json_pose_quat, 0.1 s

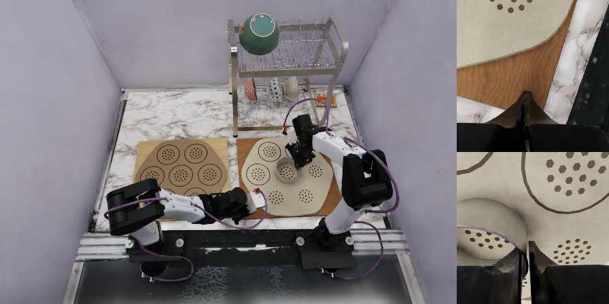R 296 -247 49, 21 4 -98, 42 -91 6, 5. L 112 -38 31, 23 -73 -65, -95 -30 0, 0. Camera -165 40 972, 50 0 -87, -1 -100 0
{"right": {"position": [0.296, -0.247, 0.049], "rotation": [0.005, 0.971, 0.216, 0.107], "gripper": 0.005}, "left": {"position": [0.112, -0.038, 0.031], "rotation": [0.249, 0.730, -0.538, 0.339], "gripper": 0.000}}

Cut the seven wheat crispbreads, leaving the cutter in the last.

{"right": {"position": [0.275, -0.253, 0.028], "rotation": [0.011, 0.979, 0.194, 0.063], "gripper": 0.000}, "left": {"position": [0.105, -0.018, 0.009], "rotation": [0.223, 0.745, -0.550, 0.304]}}
